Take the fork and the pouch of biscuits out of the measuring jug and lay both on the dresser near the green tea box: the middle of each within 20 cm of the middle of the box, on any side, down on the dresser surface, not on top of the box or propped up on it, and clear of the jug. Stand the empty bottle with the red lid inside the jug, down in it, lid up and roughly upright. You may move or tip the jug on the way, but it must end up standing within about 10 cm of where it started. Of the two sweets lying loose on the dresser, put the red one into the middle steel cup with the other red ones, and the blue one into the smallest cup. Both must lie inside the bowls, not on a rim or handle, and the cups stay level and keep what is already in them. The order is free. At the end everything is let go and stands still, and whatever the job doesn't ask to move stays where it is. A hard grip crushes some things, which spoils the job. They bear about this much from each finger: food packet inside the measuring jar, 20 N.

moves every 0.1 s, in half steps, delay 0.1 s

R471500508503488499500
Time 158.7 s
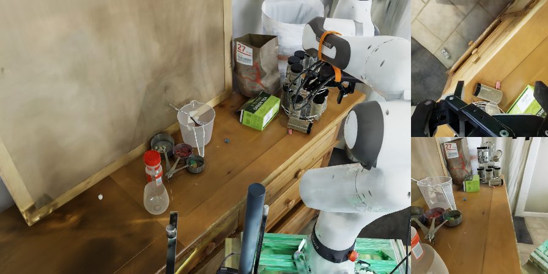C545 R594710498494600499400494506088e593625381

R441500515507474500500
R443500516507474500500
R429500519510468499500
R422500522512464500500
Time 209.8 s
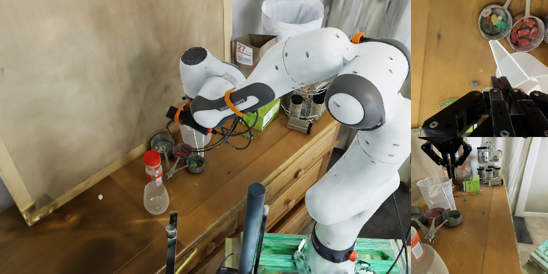C545 R499734493507597523413494549008e581621413

R414514503499510502493
R416534509499510502493
R419550516501510503493
R418562517501510503493
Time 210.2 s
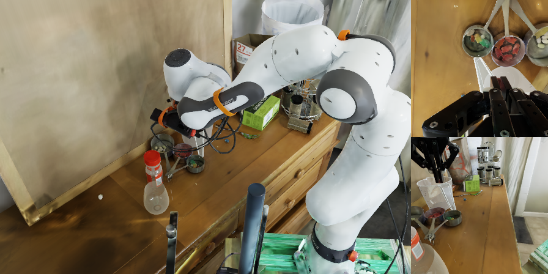C545 R489736490506597522414494551008e577623419

R434582527501510503493
R450596535500510504493
R465602542500510507493
R473588540500508507493
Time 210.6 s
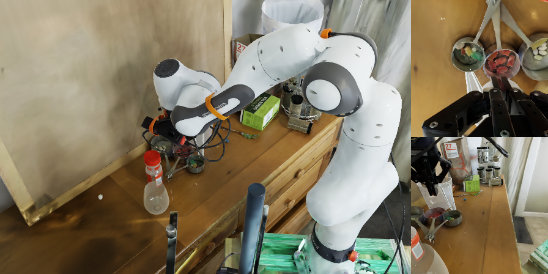C545 R484745491507598521416495554008e572625426

R476576539503508507493
R476564535503506507493
R475556532503506507493
R475552529503506507493
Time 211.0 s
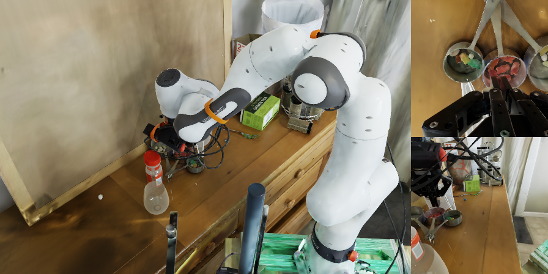C545 R484755493507598520417495555008e568628433

R476546527503506507493
R477540526503504507493
R475536525503504507493
R476536523504504505493
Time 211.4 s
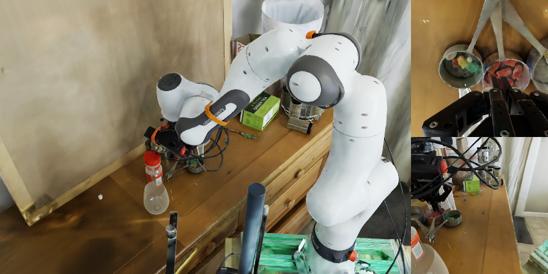C545 R484759494507598519417495556008e567630436

R476536523504504505493
R476538523504504505493
R476534523503504507493
R477528521503504507493
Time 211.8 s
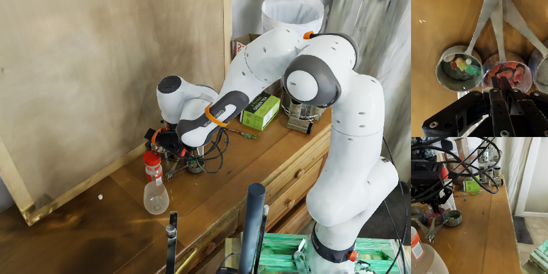C545 R484762495507598520417495556008e566630437

R477524521503504507493
R478520520504504505514
R478518520504504505514
R478518520504504505514
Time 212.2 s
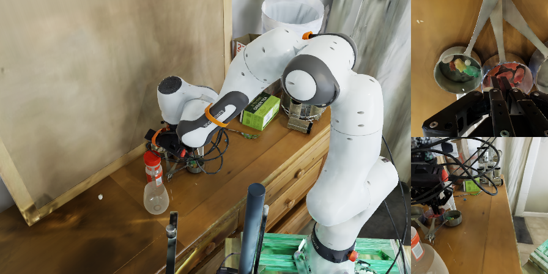C545 R484762496507598520417494556016e565631438

R480518516502502504505
R486516510
R491508506
R496502502
